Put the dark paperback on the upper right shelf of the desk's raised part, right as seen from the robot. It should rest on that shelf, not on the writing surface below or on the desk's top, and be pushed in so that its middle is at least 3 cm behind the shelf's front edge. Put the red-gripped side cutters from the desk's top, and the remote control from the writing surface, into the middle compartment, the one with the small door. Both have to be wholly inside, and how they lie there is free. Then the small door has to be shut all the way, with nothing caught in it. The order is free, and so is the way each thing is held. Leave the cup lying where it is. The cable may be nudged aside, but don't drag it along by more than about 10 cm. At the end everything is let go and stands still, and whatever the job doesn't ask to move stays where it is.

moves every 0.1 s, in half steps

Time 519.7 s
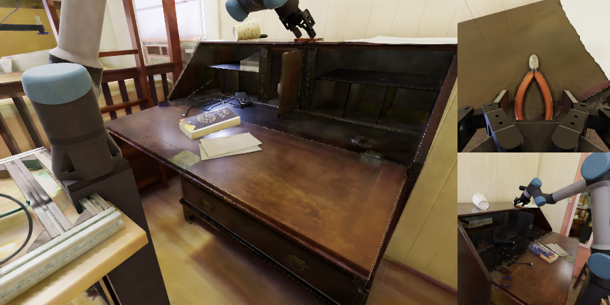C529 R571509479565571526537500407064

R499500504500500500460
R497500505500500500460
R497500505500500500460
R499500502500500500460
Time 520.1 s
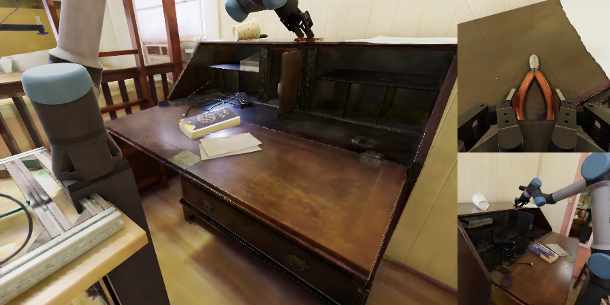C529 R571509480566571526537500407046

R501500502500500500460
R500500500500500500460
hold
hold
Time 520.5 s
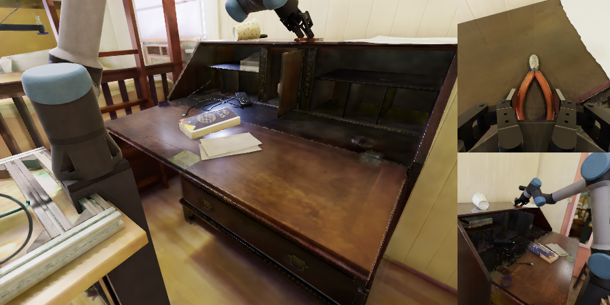C529 R571509480566571526537500407046

hold
R492478494
R484456486
R450452474500490500490
R418464466500480500490
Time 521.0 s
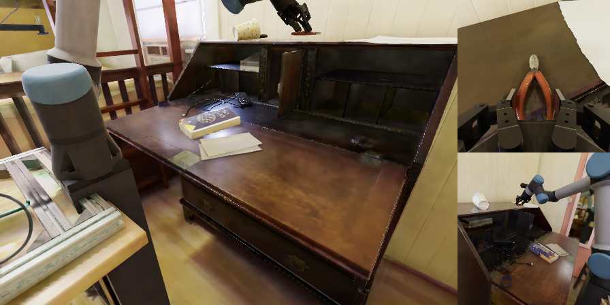C529 R565504477564571528540500408046

R383482457502468499490
R368488455501464498490
R371506458501464498490
R384518463499466498490
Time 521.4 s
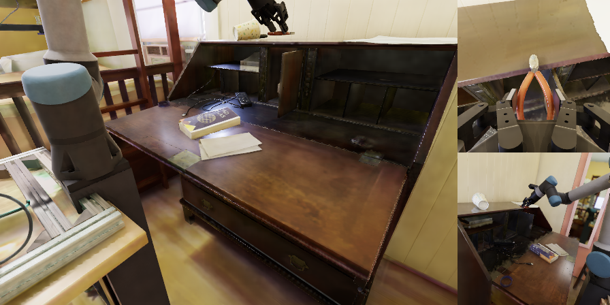C529 R542504470556571542559500420046

R419560476499472498490
R444590484501478498490
R472624497501484498490
R484636500500486500490
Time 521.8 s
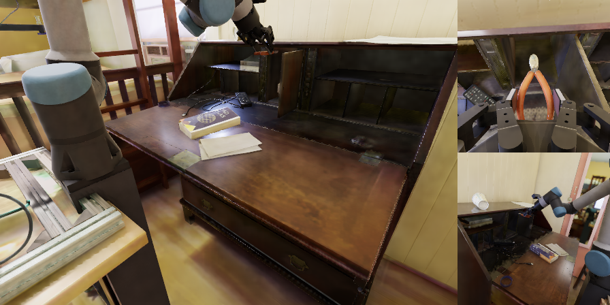C529 R532519468551571549569500428046

R498646507500490500490
R505646509500492500490
R519632516
R528616519
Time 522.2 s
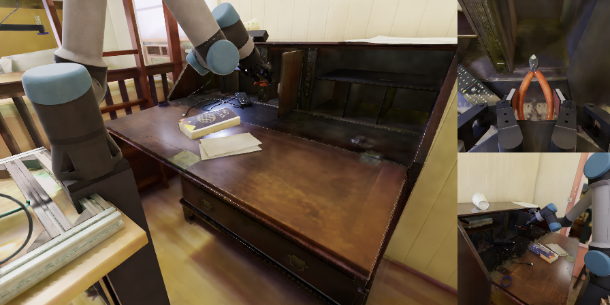C529 R533548470548571552573500432046

R529584517
R525560514
R512526507
R505508505
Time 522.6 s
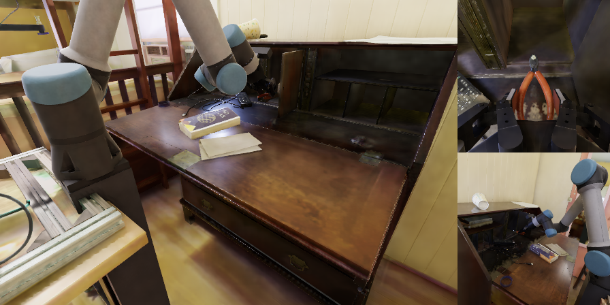C529 R537558472548571552573500432046

hold
R502496501
R502496501
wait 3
R519510518
R537520536500498500490
R556534555
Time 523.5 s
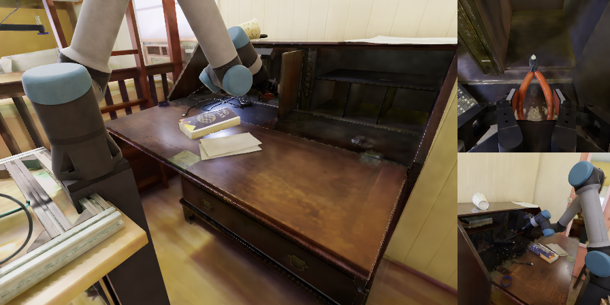C529 R540560475548571552574500432046

R562540562
R560538561
R554532556
R546522548
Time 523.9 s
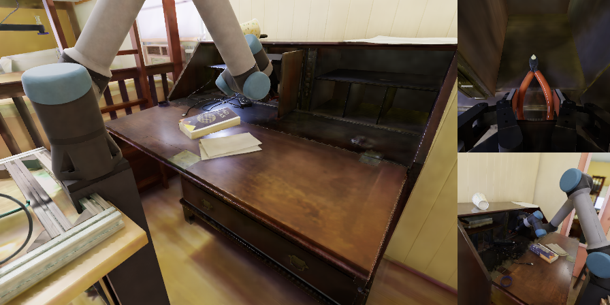C529 R552566487548571552574500433046

R543520546
R541516543
R541516543
R538514542
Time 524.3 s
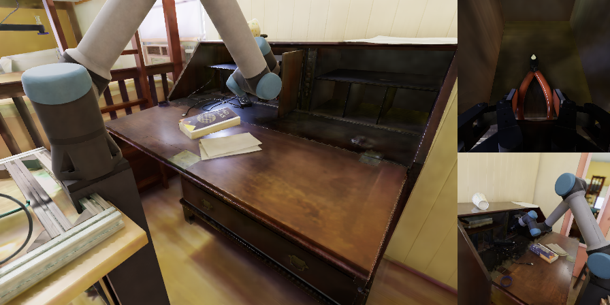C529 R560568496548571552574500433046

R538516542
R530516533
R524516527
R509512512500498500514
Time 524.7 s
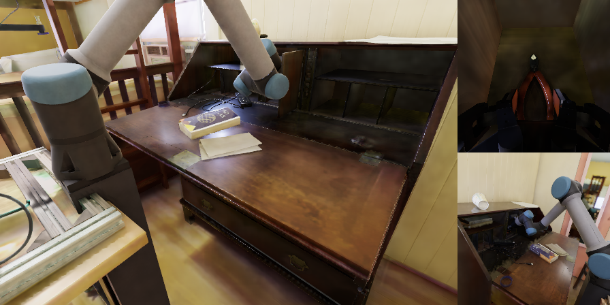C529 R565569501548571552574500433046

R503508505500498500514
R498506499500498500514
R499506498499500502508
R499506498
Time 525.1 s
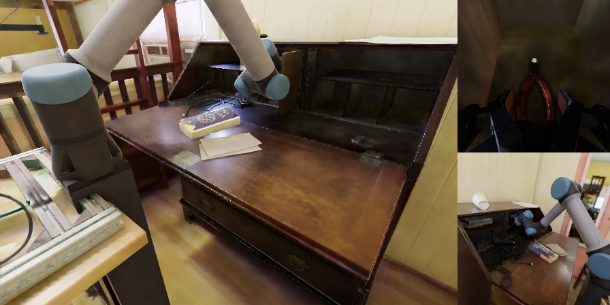C529 R566569502547570553575500434060

R499506498
hold
hold
R485488481
R470476465
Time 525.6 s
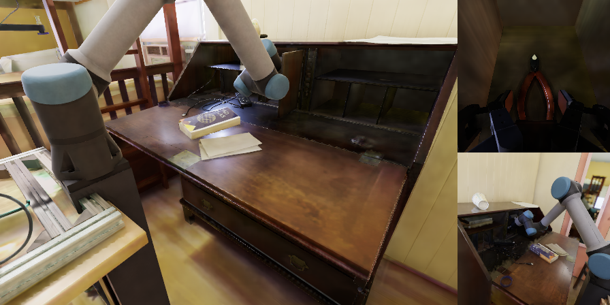C529 R564569500547571553575500433060

R450462443
R441460435
R428458424
R423460423
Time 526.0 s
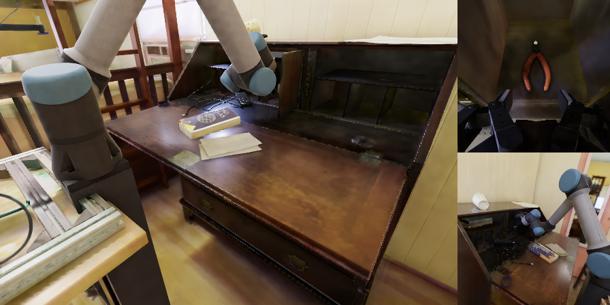C529 R552563488546571552575500433060

R411462424501498498500
R402462429501496498500
R409470462499478498500
R426476493500462500500
